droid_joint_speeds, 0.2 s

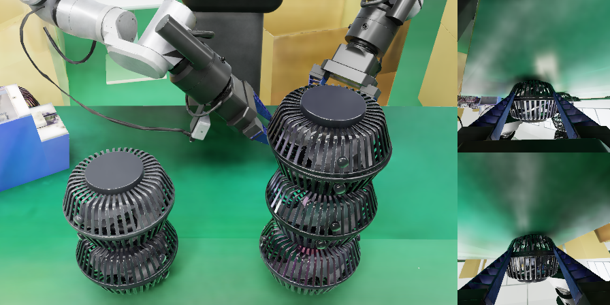R joints -31 -31 52 -103 -64 55 45, 237 82 46, -6 65 -76, -100 -10 0, 86. L joints 45 36 -5 -130 64 35 -34, 183 197 47, 51 -45 -74, 67 74 1, 85. Camera 976 -3 596, -77 0 -63, 0 100 0

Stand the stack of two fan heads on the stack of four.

[-0.02, 0.13, 0.04, 0.10, 0.09, -0.02, 0.03, 0.18, -0.14, -0.10, -0.05, 0.05, -0.17, 0.09, -0.12, 0.17]
